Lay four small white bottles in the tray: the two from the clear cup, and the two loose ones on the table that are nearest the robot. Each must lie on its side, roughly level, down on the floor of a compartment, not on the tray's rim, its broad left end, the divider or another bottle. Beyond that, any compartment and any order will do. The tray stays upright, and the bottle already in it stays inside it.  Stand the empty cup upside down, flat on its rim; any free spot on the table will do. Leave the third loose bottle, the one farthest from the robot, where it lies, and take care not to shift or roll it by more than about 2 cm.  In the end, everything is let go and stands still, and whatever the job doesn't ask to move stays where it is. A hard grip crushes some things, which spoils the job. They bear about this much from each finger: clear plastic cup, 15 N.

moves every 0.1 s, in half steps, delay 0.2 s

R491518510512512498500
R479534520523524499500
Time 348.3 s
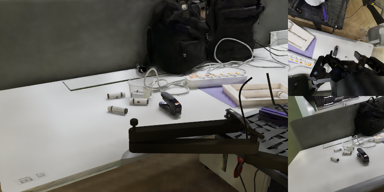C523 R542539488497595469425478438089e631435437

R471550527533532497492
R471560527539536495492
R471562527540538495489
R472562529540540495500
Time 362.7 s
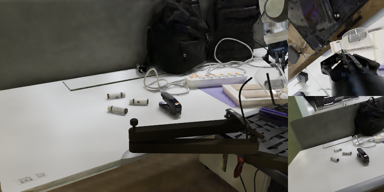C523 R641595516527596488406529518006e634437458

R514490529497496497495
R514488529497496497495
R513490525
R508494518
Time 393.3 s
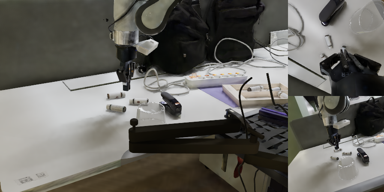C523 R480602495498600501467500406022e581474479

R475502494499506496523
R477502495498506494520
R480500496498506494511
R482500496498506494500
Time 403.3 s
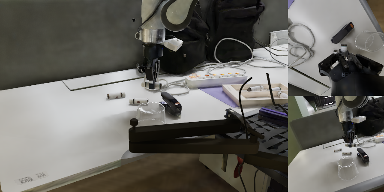C523 R510603501500600494470494405023e597462482

R594464491497486503490
R575466491497490503490
R578464493496490501490
R580466494496488501490
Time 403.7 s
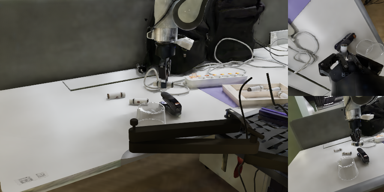C523 R522602502500600492473492404023e603457482

R591466494497486503490
R570468495499490503490
R576468495499490503490
R579468496499488503490
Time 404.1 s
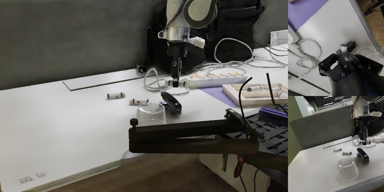C523 R532602503500599490476490403023e608454482

R590468497499488503490
R571470497501490502490
R576472499501490502490
R578472499499488503490
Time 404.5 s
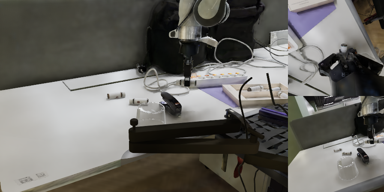C523 R543601504500599488479488403023e614451480

R589474501498486501490
R570474501500488500490
R573478503501488502490
R577478501501488502490
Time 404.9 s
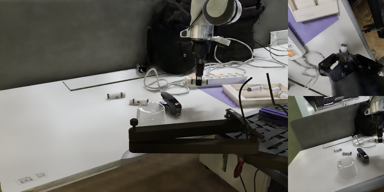C523 R556601505500599485483485403023e620447478

R590480503501488502490e523466444
R571480503503490501490
R573482505502488499490
R578484505502488499490
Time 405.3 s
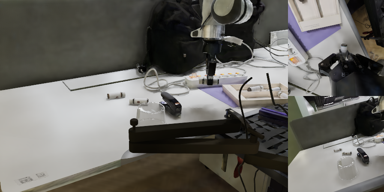C523 R567601506499599483486483402023e624445476

R589486508502486499490
R570486508502490499490
R572488507503490501490
R577490508501488502490
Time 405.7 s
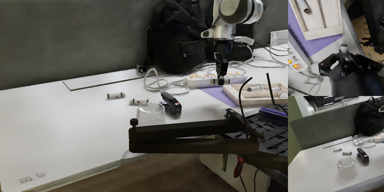C523 R578602507500598482490482402023e628444473

R589492508500486500490
R568490507502488499490
R573492509502490499490
R577494510502488499490
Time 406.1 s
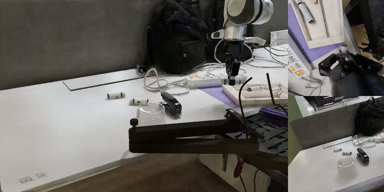C523 R589603508500598480493480402023e631443473

R591496513500486500490
R573494511502488499490
R576496512502488499490
R580496513502486499490
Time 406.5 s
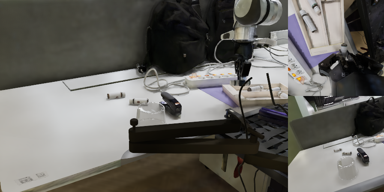C523 R600604510500598479496479402023e634443472

R594498515500486500490
R573496511502488499490
R576498512500488500490
R578500511499486498490
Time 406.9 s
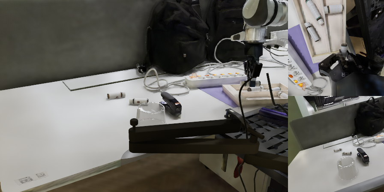C523 R611606511500598478499478402023e638443473

R584502511497486499490
R568500508498488501490
R560502507496488501490
R551500506496488501490
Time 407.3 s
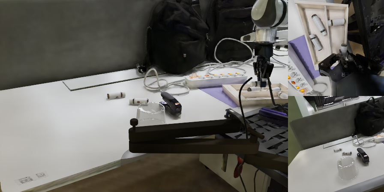C523 R622607513501597478502478403023e641443473

R545500508498488501490
R541498509498490501490
R535498509498490501490
R527496512498492501490
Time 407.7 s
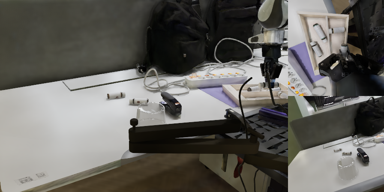C523 R629608512502597477504477403023e644443474

R523496513498492501490
R523496513498492501490
R523496513498492501490
R523496513496492501490
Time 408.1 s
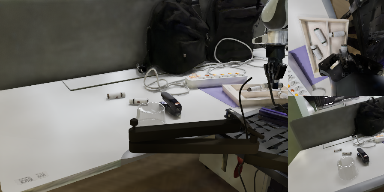C523 R633608513502597477505477403023e646444474

R518494511496492501490
R514494510498492501490
R510492509498494501490
R507492508498494501490
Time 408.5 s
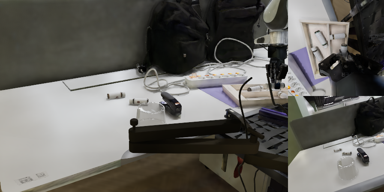C523 R635609513501597477506477403023e647444475

R507492508498494501490
R505492509498494501490
R504492507
R501492504
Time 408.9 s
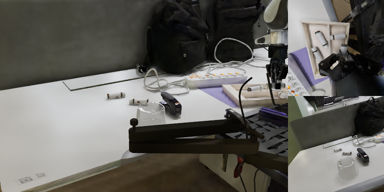C523 R635609514502597477507477403023e647444475

R498494501
R496496499
R497496499
R497498499
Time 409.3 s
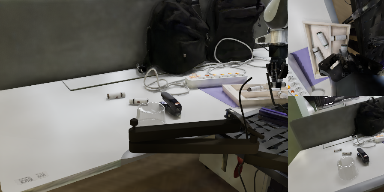C523 R636608514502597476509476403023e647444475

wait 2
R500516500
R503532501
R503532501
R501544504
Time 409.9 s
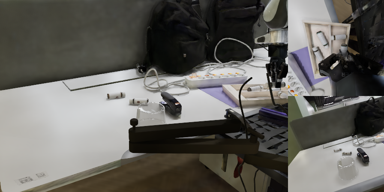C523 R636608514502597475509475404023e647444475

R496548508502500499490
R495552510
R494544508
R494540508
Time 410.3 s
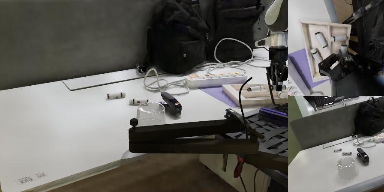C523 R637613514503597474510474404023e649447479

R497536510
R499534509
R499536509
R498536507
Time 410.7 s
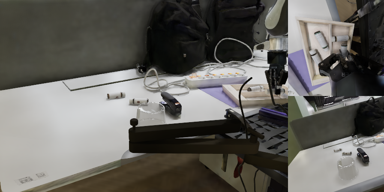C523 R636616514502596474510474404023e650449482

R498534505
R498528505
R498524505
R498518505
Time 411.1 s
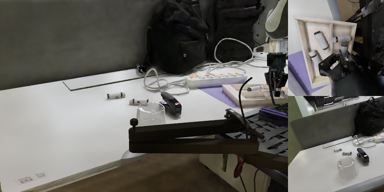C523 R637618514502596474510474404023e651451485

R498516505
R498514505
R498514505
R499514503
